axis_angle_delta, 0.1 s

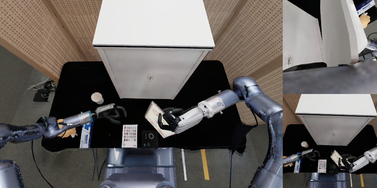R 303 -98 432, 38 67 -64, -75 63 21, 8, tips -4 102 104, -21 114 136, -21 85 84, -35 80 71, -51 87 61. L 310 73 262, -56 -82 8, 72 -54 -43, 43, tips -16 100 116, -8 134 138, 6 84 83, 22 84 71, 39 90 64. Camera 193 -25 891, 38 0 -93, -1 -100 0

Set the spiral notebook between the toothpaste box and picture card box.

right position: 2.1 1.3 2.7; rotation: 0.68 0.61 -0.40 6.5; gripper: 0.0; thumb: 0.0 0.0 0.0; index: 0.0 0.0 0.0
left position: 0.0 -0.8 0.6; rotation: -0.60 0.75 0.29 6.7; gripper: 4.0; thumb: 0.0 -0.1 0.1; index: 0.0 0.0 0.0
